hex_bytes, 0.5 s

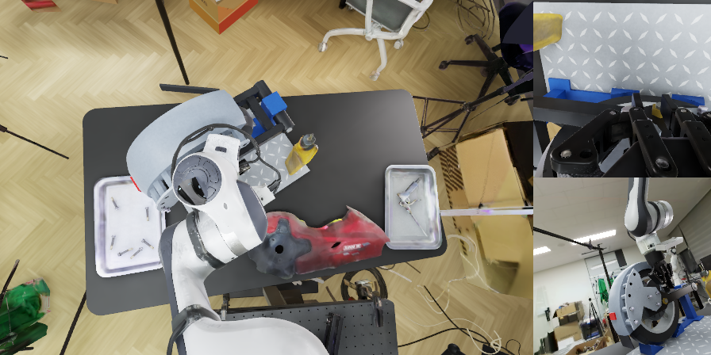R -15 682 116, 12 98 18, -81 20 -54, 26. Camera 904, 13 98 17, 99 -13 0

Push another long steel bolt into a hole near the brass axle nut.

986B057BB7FE7F0803B49
